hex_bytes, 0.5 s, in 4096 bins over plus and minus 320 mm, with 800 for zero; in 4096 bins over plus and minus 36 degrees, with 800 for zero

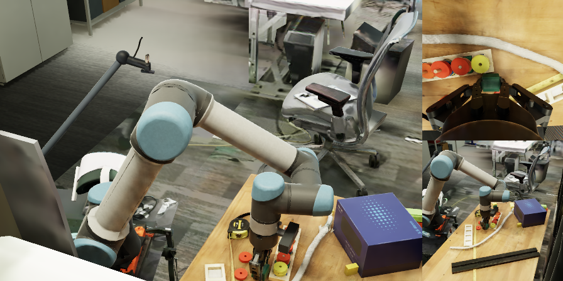R 133 1044 984, -1 100 0, -43 0 -90, 37. Camera 1064, 0 54 84, 100 0 0

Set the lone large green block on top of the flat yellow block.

7E97A8664800800800FFC
